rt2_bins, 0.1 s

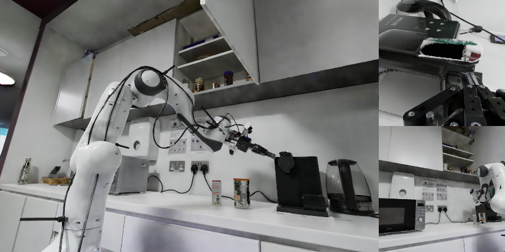R 581 -472 240, 19 -88 -43, -98 -21 0, 0. Camera -364 -580 131, 82 50 27, 51 -86 4

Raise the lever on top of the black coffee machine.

0 128 126 128 128 128 128 254
